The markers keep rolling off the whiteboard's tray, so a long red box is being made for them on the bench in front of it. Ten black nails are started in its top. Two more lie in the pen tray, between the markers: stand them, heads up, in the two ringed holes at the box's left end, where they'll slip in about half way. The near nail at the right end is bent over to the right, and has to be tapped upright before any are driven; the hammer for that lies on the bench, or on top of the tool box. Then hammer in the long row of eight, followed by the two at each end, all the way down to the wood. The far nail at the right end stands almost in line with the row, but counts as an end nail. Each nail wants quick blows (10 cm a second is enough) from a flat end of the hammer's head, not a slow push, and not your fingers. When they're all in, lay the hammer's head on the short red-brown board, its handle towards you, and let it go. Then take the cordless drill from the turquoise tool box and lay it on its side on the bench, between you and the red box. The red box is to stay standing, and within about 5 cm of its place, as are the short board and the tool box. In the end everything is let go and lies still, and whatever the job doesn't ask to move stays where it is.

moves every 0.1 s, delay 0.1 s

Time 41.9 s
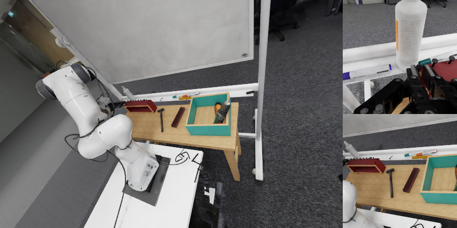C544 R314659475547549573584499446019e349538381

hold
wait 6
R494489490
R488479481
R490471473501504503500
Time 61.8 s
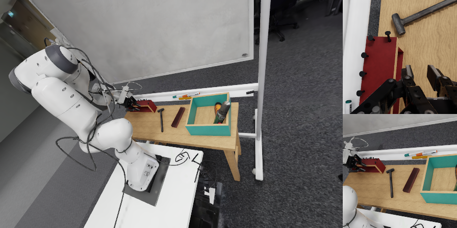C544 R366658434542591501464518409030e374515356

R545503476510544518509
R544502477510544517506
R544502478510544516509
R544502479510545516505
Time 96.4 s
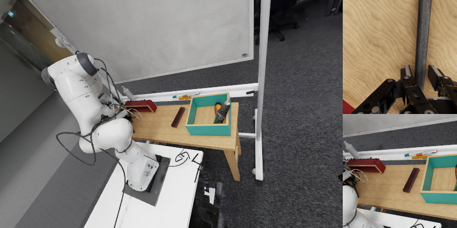C544 R318687431501600499413500451027e367532383

R500500500500500500473
R501500500500500500480
R501500500500500500480
R501500500500500500480
R500500500
R501500500
hold
R500500500
R500500500
R501500500
R500500500
R500500500
R500485498
R499469496
R498452495501500498490
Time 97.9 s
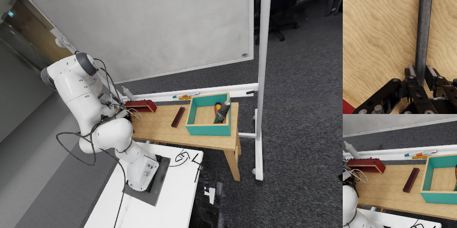C544 R318686431501600500413500451020e367530380

R498439495501499496490
R502436501504498488490
R505439507507497481490
R507447515511498472490
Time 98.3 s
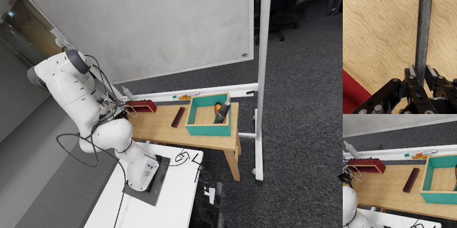C544 R319671432509600504414510450020e367524371

R505454523514498466490
R505459528516500463490
R505463530516501462490
R507468528517504462490
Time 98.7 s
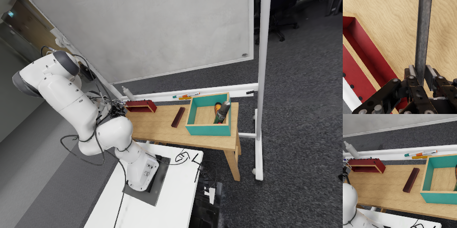C544 R323657436543588520425547453020e361522365

R507474526516505462490
R508479521517507462490
R509482517517509462490
R510483514517510462490
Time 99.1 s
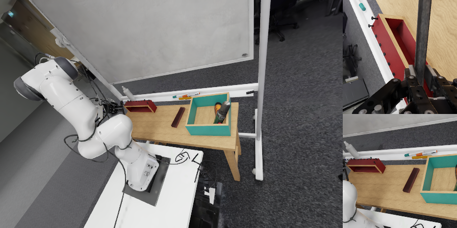C544 R328647441574560532448580469020e351527368

R510483513517510461490
R510483512517510462490
R509483510517511462490
R509489515514510468490
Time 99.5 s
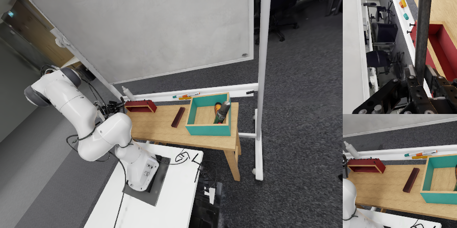C544 R334641444592522533480597490020e339539374

R508495520511509473490
R506502526506507482490
R505507528503506489490
R501506519500505494490
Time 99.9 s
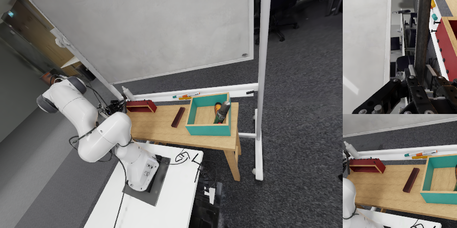C544 R338640451595501531499600501020e332550379

R498502509499504496490
R495500501497504496490
R495499498497504496490
R496499497496504496490
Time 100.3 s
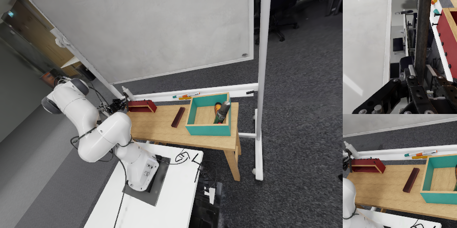C544 R339641454595500530499600503020e331554381

R496500496496503496490
R496501496496503497490
R496502497497502498490
R497502497
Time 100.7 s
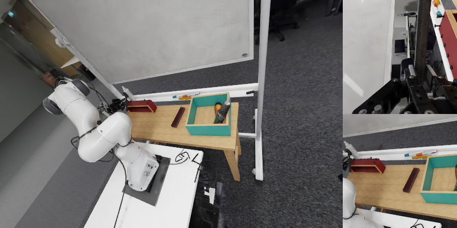C544 R338641454596497528503600501020e330556381

R499501498
hold
R501499499
R501499498
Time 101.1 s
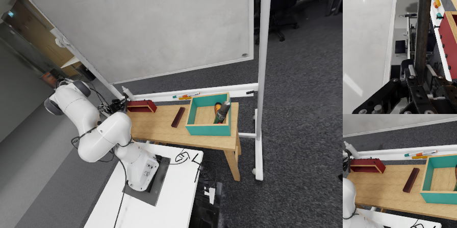C544 R337641454596497528504600500020e330557382

R502500498
R502500498
R502499499
hold
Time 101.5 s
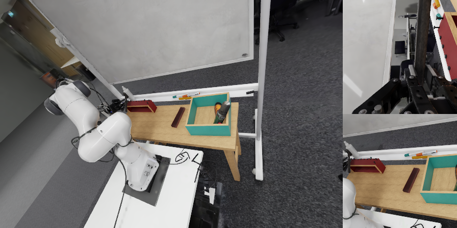C544 R337641454596497527503600499020e329559382

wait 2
R499538500
R496577501500500502490
R494575502
R493559503
R489495506
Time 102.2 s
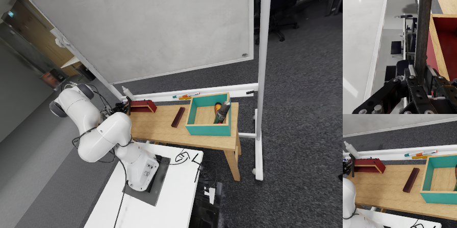C544 R338655452596497526503600499020e328563383

R483446509
R479447513499498502490
R478456514499497501490
R483514510
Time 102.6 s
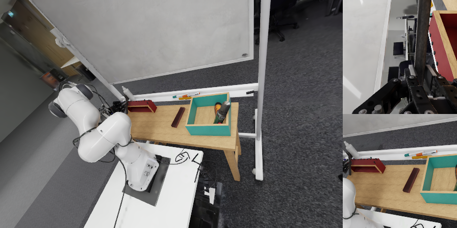C544 R332643455597500526501600500019e327564383

R488569506
R491574503500498498490
R491560503501498497490
R492503505
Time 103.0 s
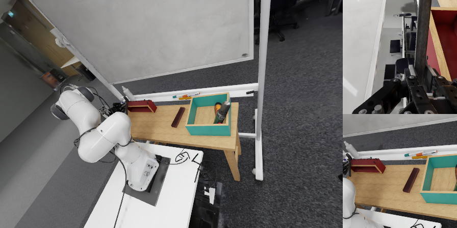C544 R330655455596498527502600499020e325567382

R491458506
R485446507499498502490
R481441506
R482450503
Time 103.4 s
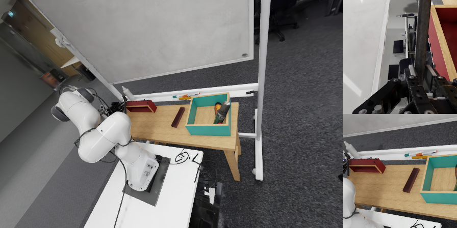C544 R326644457596499527501600500019e324567381

R484461500499497499490
R490478499499497498490
R496490499499498498490
R500497500499498498490
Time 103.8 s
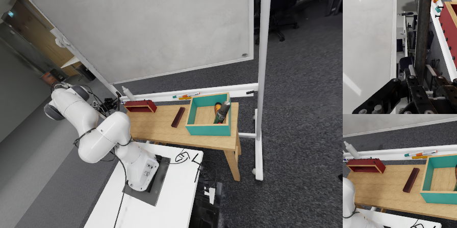C544 R322635457596500528500600500019e324561379

R502499500
R502498501
R501498501
R501497502
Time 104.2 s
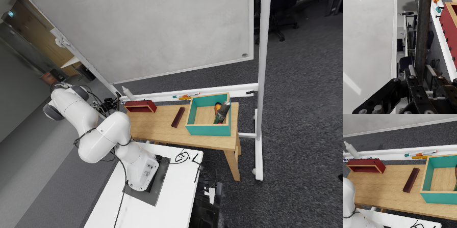C544 R322635456596500528500600499019e324561378

R500497502
R499497502
R499498502
R499499502
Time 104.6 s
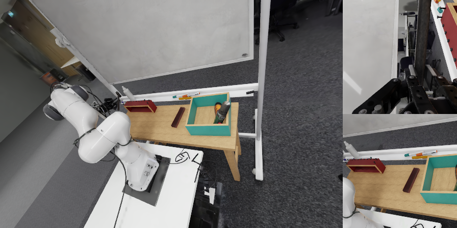C544 R322634456596499528502600499019e324561378

R499500502
R500500503
R500501503
R500502502
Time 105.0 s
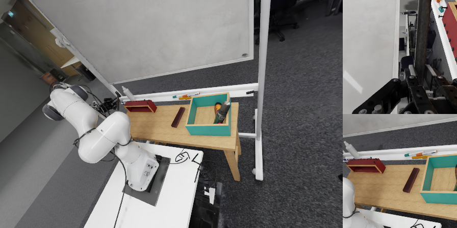C544 R322634457596498529502600499019e324560378

R500502501
hold
hold
hold
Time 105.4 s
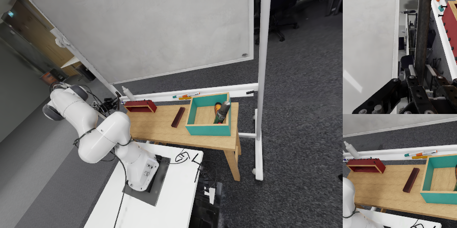C544 R322634457595499530502600499019e324561378

hold
R500508500501500499490
R500516500
R500521500501501498490
R500525500502501498490
R497561501502501498490
R493595503503501499490
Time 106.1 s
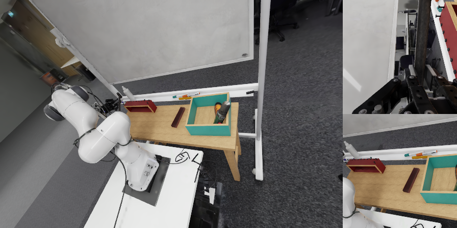C544 R323640457595498530503600497019e323565379

R491584502504501499490
R492561499504503498490
R490495494504503499490
R487446491501503503490
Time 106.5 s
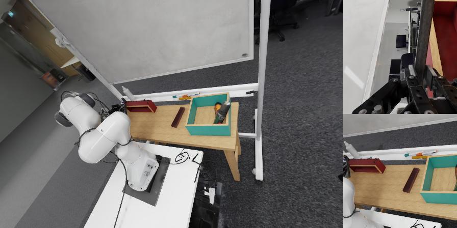C544 R323654457595493531507600501020e320574379

R491447480500503503490
R499456469499504502490
R502516468499504501490
R502572473499503500490
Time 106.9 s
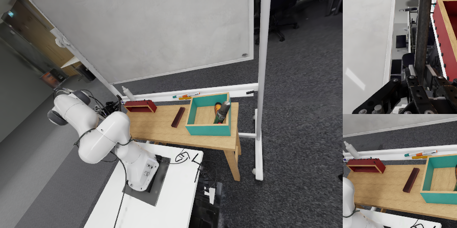C544 R319641454595497531503600500019e319570377

R499576481
R496561487
R495503492502503500490
R493457495500503502490
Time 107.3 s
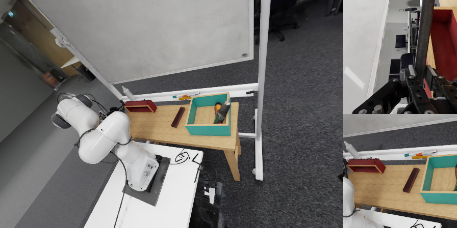C544 R319655451595494532506600501020e318573376

R499452493499504502490
R507453490499504502490
R514466487499504500490
R518479485499504499490
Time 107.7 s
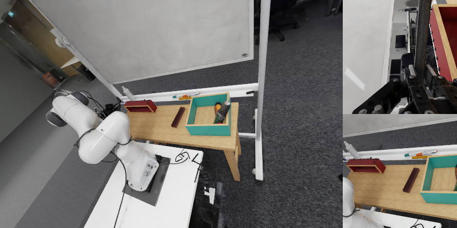C544 R318641452595497532503600501019e319567375

R516490486499504499490
R513497488499504499490
R509500490500504500490
R506501491500504501490
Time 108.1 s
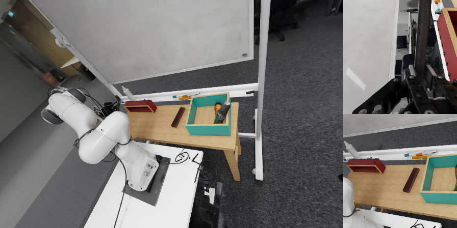C544 R321639450595495531505600500019e321562374

R505502492500504501490
R504501492500504501490
R504501494501503501490
R503500495
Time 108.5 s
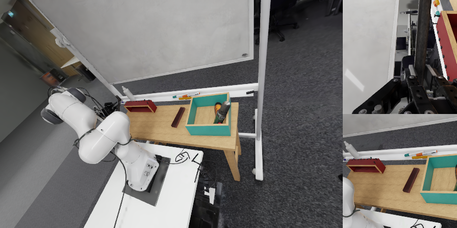C544 R322639449595496530504600499019e321562374

R501500496
R500500497
hold
hold
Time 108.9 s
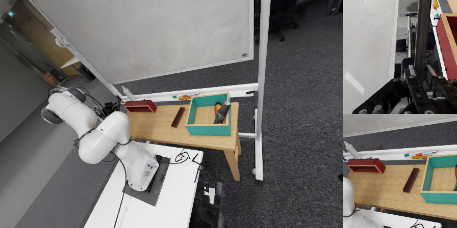C544 R322639449596496528504600500019e321561375

hold
hold
hold
hold
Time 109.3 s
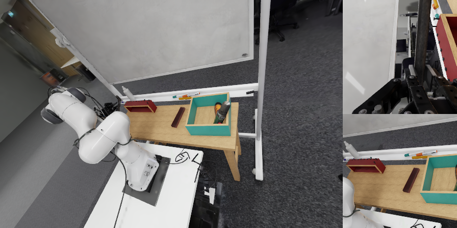C544 R322639448596496528504600500019e321561375

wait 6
R517500494
R534501488500501500490
R558501478500503500490
R575501472499504501490
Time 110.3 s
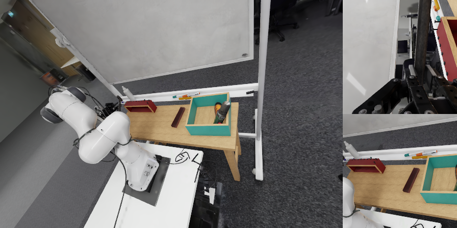C544 R328639446596494526506600501019e323558375

R586501468499503502490
R591500465499503502490
R593499463499503503490
R593499462499503503490
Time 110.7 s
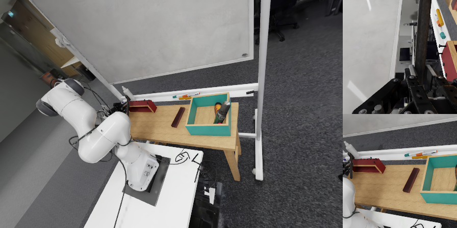C544 R353641437597492521508600501019e331548376

R586499464499503503490
R579499467499502503490
R562499474499501503490
R549499481500500503490
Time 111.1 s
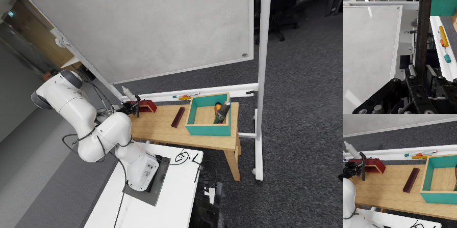C544 R377641427598491517509600500019e338541376

R528539492500499503490
R512580499500498504490
R502575504499498502490
R499556506
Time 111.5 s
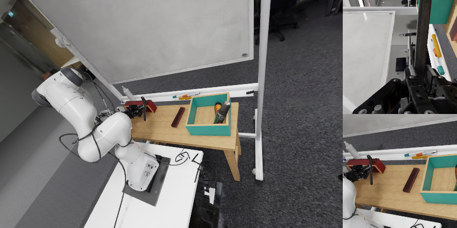C544 R383652423598495517505600501019e340541377

R500494512
R500444517
R507444526497500503490
R515452531497500503490
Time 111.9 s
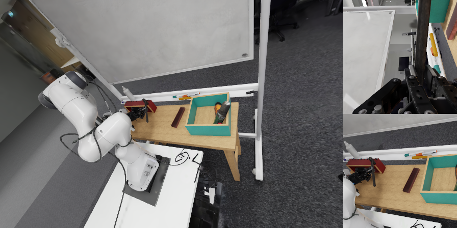C544 R383648426598492517507600503019e339544379

R514511523497499502490
R510568515497499501490
R504574508496498499490
R499559507498498497490
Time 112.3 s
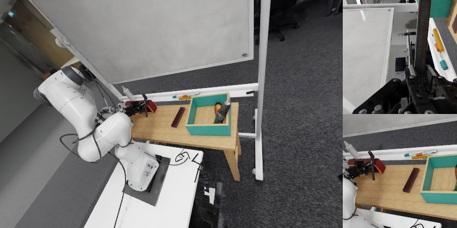C544 R386651430599497517503600501019e341541379

R498502509498499497490
R497456510
R495450501496500502490
R495452490497499502490
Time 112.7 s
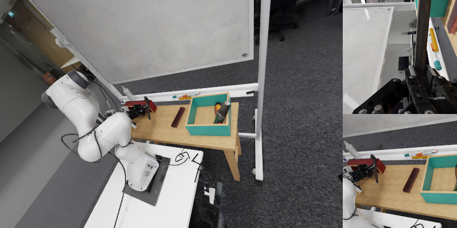C544 R385649431598493517507600503019e339544380

R496463481497499502490
R496475475497499501490
R497485480496500500490
R498491488497500499490
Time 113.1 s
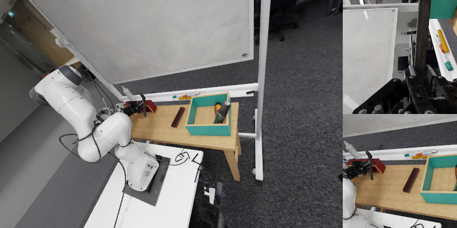C544 R384641426598495518505600502019e343536375

R499494494
R500495497
R499495498
R499495499
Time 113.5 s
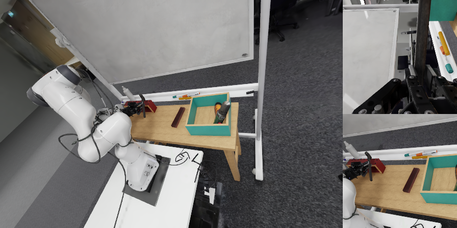C544 R384640425598494518505600502019e343535373

R499496499
R499496500
R500497500
hold
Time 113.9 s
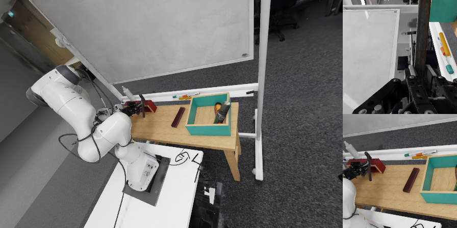C544 R384640424598494518506600501019e343535373

hold
hold
hold
hold
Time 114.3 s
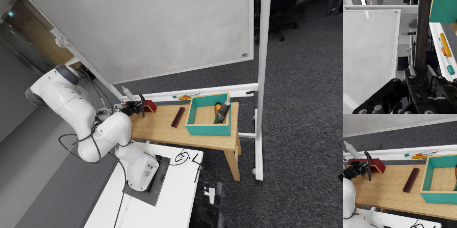C544 R384639424598494517506600500019e343534372

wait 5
R506506500498504508490
R512510499497509516490
R519514498495515526490
R526515498494519533490
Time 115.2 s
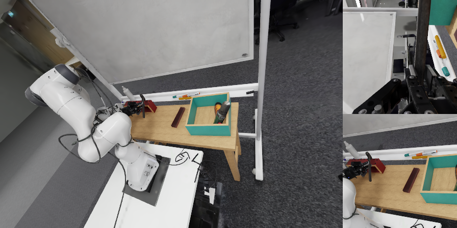C544 R386642424599504511496600497019e347532371

R531515496494520536490
R532515494495520538490
R533516488498519538490
R533518484501517538490
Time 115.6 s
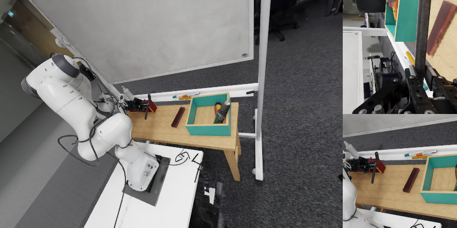C544 R395647423591539489460592496019e360523367

R535519478505516537490
R537519473508515537490
R539519467512515537490
R540519464515515537490
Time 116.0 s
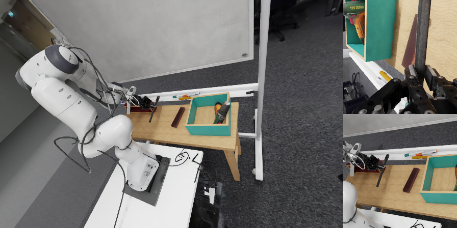C544 R406655417568570478430571509019e375516357

R541519461517514537490
R540518460518514536490
R539517462519514535490
R537517465519515534490
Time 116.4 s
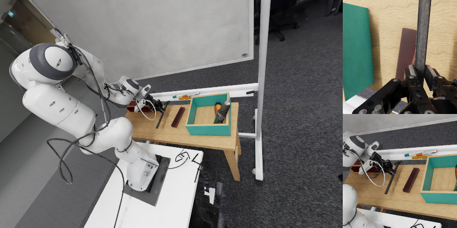C544 R420662405534592481413538530019e387512344

R531522474517512528490
R526527483514509521490
R518533493509505511490
R514539499504502503490
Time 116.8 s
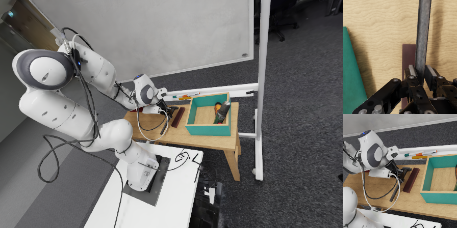C544 R426668396503600494411506545019e393512341

R512536503
R513532504499499495490
R513526505499499495490
R515522506499499495490
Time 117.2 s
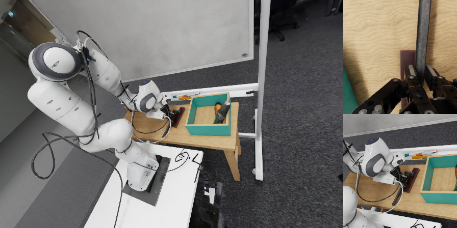C544 R425677396502600495411504545019e391514353

R516515506500500496490
R516510506500500497490
R515506506
R514504506
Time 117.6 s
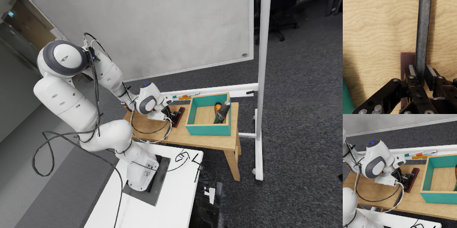C544 R426680395503600494410506544019e390516359

R513503506
R512504506
R511504505
R508504503
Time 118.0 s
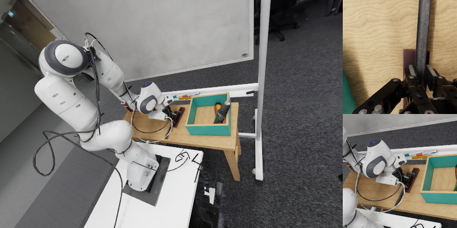C544 R428680397504600495411506545019e391517361

R504503501
hold
hold
hold
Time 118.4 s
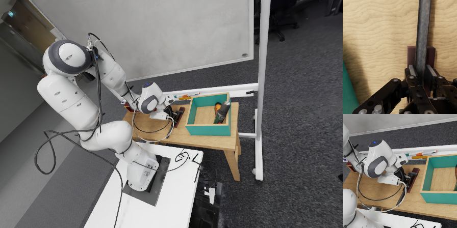C544 R429681397505600494411507545019e391518363

hold
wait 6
R499498500500500500520
R499498500500500500520
R499498500500500500520
